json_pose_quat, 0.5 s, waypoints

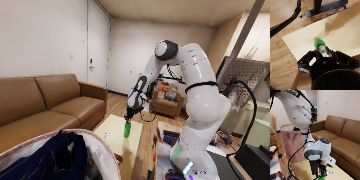R 410 -261 228, -2 2 -100, 31 95 1, 36. Camera 235 406 770, 23 -93 -29, -94 -29 17
{"arm": {"position": [0.410, -0.261, 0.228], "rotation": [0.012, -0.157, -0.988, -0.007], "gripper": 0.036}}

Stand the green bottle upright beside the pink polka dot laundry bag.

{"arm": {"position": [0.360, -0.061, 0.243], "rotation": [0.003, -0.102, -0.995, -0.001], "gripper": 0.000}}
